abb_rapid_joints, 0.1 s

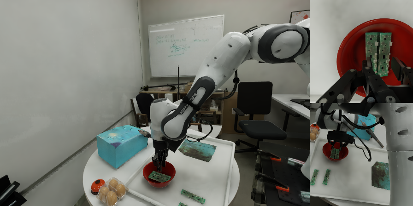R joints 27 44 -10 -103 13 147 10, 616 199 84, 1 1 -100, -1 100 1, 38. Camera 302 740 590, 50 -82 -27, -86 -51 -5
MoveAbsJ [27.3,44.2,-9.8,-102.9,13.2,146.9,10.1], vmax, fine, tool0;
g_MoveTo 38.4;

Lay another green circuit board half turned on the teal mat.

MoveAbsJ [31.4,36.1,-10.6,-116.9,13.1,152.4,13.9], vmax, fine, tool0;
g_MoveTo 38.1;
